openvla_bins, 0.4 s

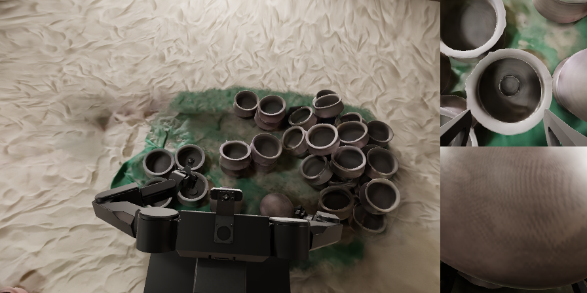R 380 397 1471, -77 -8 63, 47 -75 47, 100. L -160 162 1353, 17 9 98, 90 38 -20, 67. Camera 1498, 2 -52 -86

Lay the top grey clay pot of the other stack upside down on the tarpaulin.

111 121 131 128 117 111 254 128 128 128 128 128 128 173
